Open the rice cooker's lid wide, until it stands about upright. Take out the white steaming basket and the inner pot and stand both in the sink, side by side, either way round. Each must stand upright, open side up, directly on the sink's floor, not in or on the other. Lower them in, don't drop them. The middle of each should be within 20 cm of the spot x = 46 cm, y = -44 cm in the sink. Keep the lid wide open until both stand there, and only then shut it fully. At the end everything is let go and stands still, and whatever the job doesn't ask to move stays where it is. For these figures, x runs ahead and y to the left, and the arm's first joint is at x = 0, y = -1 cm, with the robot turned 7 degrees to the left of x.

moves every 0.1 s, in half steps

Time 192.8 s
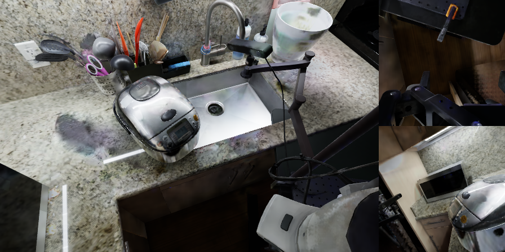C558 R557626250523597499516495401083e654522274

R482496524501506504460
R463492547502512507460
R446488569505520512460
R452490561505516510460
R447488563505518510460
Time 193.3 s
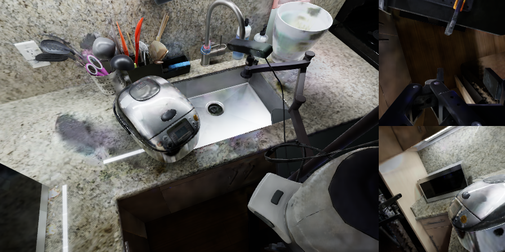C558 R552625258519598498509496400047e653522273

R440486566505518510460
R431484577507520512460
R444488560505516510468
R443488562506518508477
R440488567507520511486
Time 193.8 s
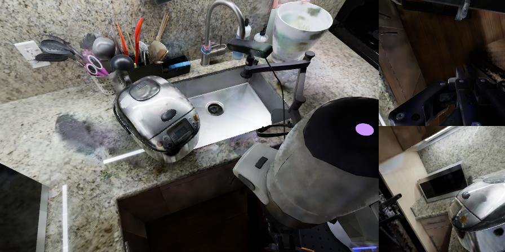C558 R544623268513599498499498400002e650521273

R432486578509522511500
R445490563506516508500
R445490565506518508500
R439490569507518511500
R432486580507522512500
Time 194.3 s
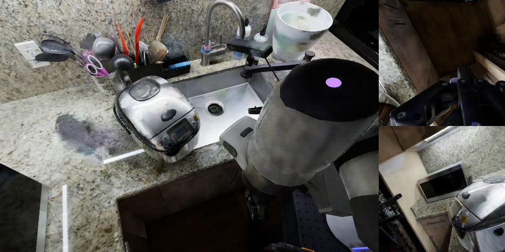C558 R535621279507600499488500401000e646520272

R445490563506516508500
R445490565506518508500
R439490569508518509500
R432490580509522511500
R447492565506516508500
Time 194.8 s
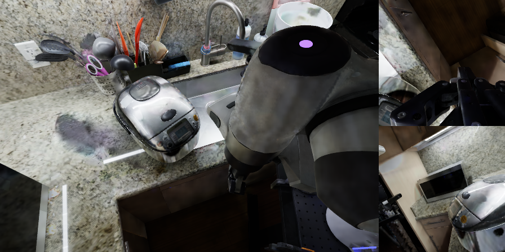C558 R526619290501600501477501403000e640519273

R444494567506518508500
R441494572507518511500
R431492582507522511500
R447494565506516508500
R444498569506518508500
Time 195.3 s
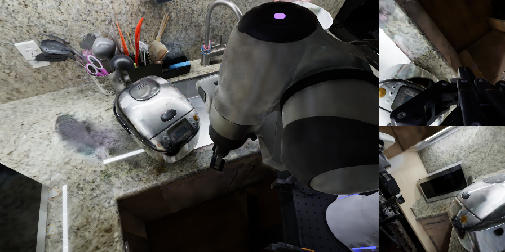C558 R517618301495600503467501405000e633518275

R440498574508518509500
R433498584507520511500
R446498567506516508500
R444502569506516508500
R440502574508518509500
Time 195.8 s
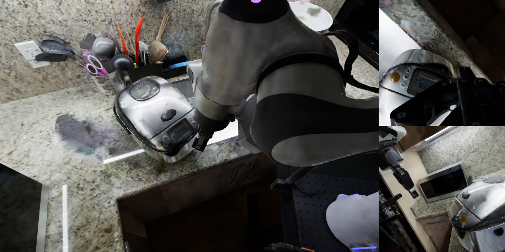C558 R509618312490599506458501409000e626519277

R433502582507520511500
R446502567506516508500
R443506570506516508500
R440506574508518509500
R436506579508520509500
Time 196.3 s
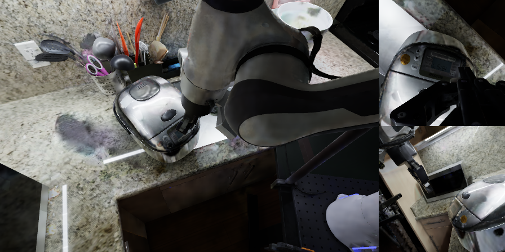C558 R500619323485598509449500414000e618520280

R446506567506516506500
R450506562506514506500
R454504555506512506500
R459502552506512506500
R465502548505510506500
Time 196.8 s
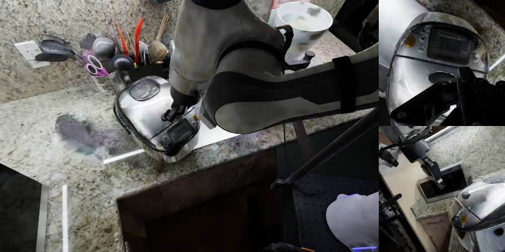C558 R493620332482598512443500418000e611521283

R468500543505510506500
R472500537505508504500
R476500532505508504500
R476500530505506504500
R478500531505506504500
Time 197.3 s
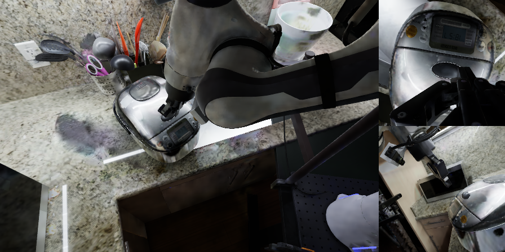C558 R489621336481597514440499420000e608522284

R478500531503506503500
R484500526504506501500
R485500523
R488500517
R491498516
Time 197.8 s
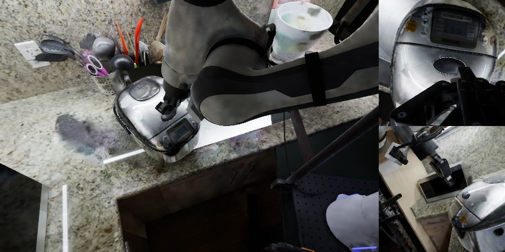C558 R488621338480597514438499421000e606523285

R493498515
R493498515
R494498513
R495500509
R496500505
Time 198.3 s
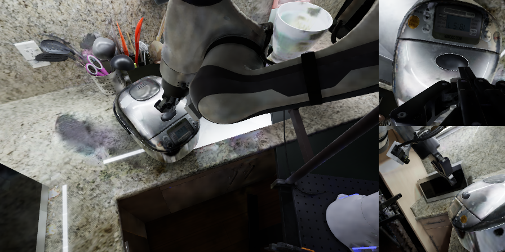C558 R487621340481597516438500422000e605523285

R499500502
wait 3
R491520516
R485536529
R482538530
R481546530
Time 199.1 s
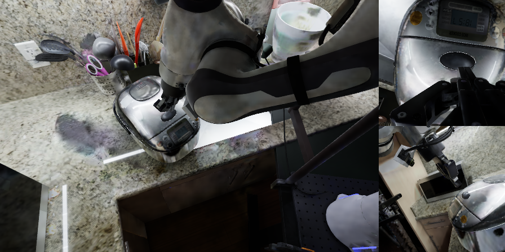C558 R486625343481597517436500423000e602525287

R480542523
R482538519
R486526512
R490524505498494501500
R493520502498494501500
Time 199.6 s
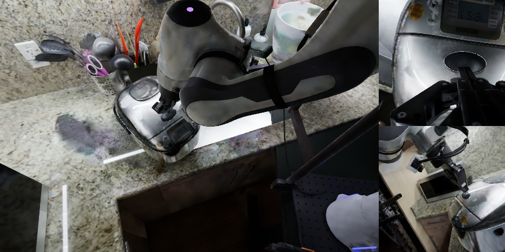C558 R484631346481597517436501423000e598527289

R496520499
R497516497
R499518496
R499518496
R500522494
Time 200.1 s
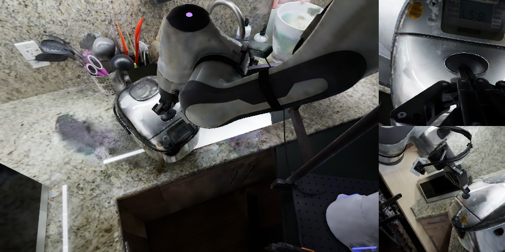C558 R483633347481597517437501423000e596528289

R502522494
R502522494
R502522494
R502522494
R502522494
R502520494
R502518494
R502518494
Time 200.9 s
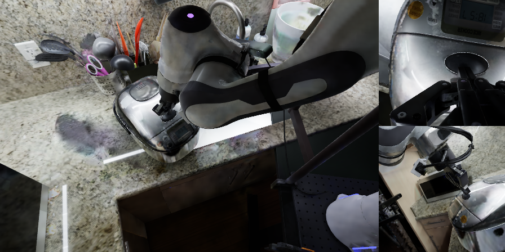C558 R483633347480597517438501422000e597527289

R502518494
R502518494
R502518494
R502518494
R502518494
R502518494
R502518494
R502518494
R507496485
R513474479
R523466451498494499524
R531460426496492499524
R541462406497490497521
R541472419497492497512
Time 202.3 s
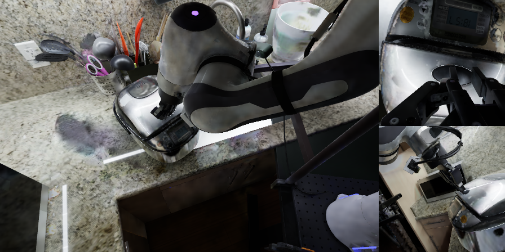C558 R483629340478596516441500420023e600526287

R530476430495490494500
R516480442496492493500
R503480449496490493500
R497478453496490493500
R496474459496492493500
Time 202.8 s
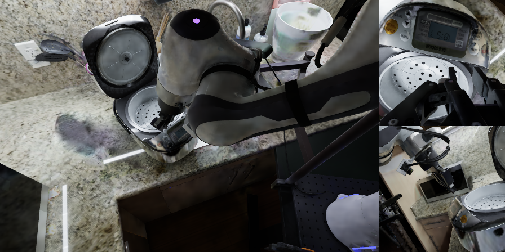C558 R483629332479597514445500416024e602524285

R496474465495494494500
R495474469495494494500
R494476471495494494500
R493478469496494493500
R492480470496494493500
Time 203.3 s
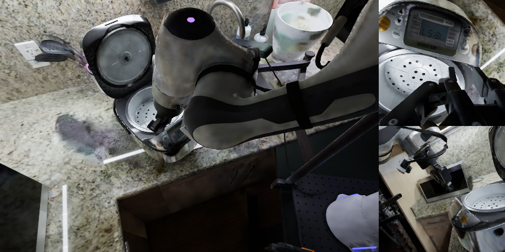C558 R482627329479597513448500415024e602525285

R495482474495496494500
R498484480495498494500
R501484484495498494500
R503484484495498494500
R503484484495498494500
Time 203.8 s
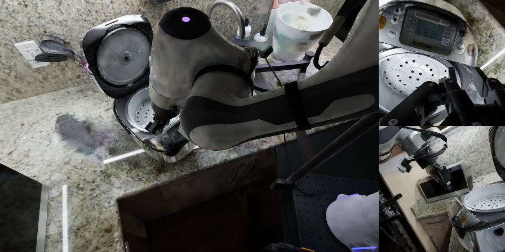C558 R481627328480597512449500414024e601525284

R502486486
R503490490
R504494495
R505498497
R504500499
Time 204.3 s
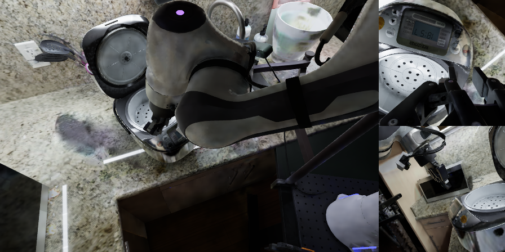C558 R481625326481598511449500414024e601525284

hold
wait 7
R480506517497502495500
R457514533493502489500
R438520546492500485500
R416530562491500483500
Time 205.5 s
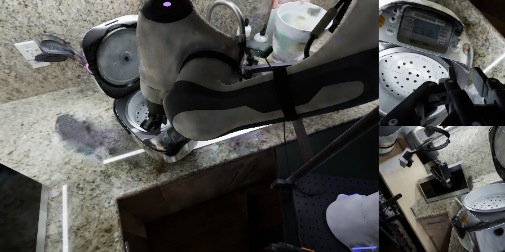C558 R479625328486599508449500414024e597527286

R403538571489500480500
R401542570491500483500
R404546567491500483500
R415548560492500485500
R425546553493500488500
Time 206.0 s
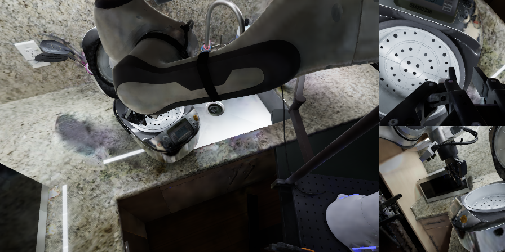C558 R467631337497600502449500414024e580539292

R434540545495502490500
R450530535497502495500
R463530526
R475530522
R482532518
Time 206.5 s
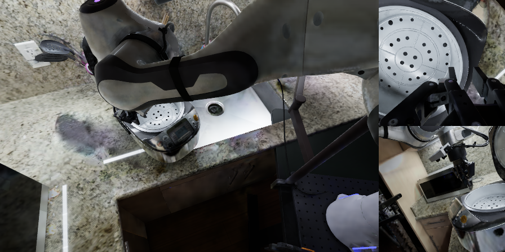C558 R461635340500600500449500414024e572548296

R487532517
R487532517
R487532517
R485532516
R484528518
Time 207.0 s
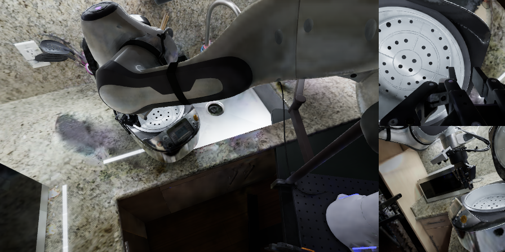C558 R462638340502600499449500414024e571549296

R484522518
R482518518
R482516518
R482514518
R482516518
R482514518
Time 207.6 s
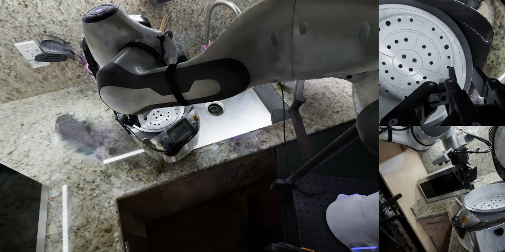C558 R461639341501600500449500414024e570550296

R486512512
R490506505
R496502501
R499496498
R501496496
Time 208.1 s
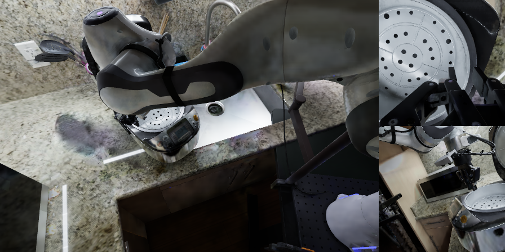C558 R459641342500600500448500414024e569552297

R501496496
R503498497
R505498497
R505498497
R504498499
R504498499
R504498499
R506508495
R506518494
R506526494
R504532495
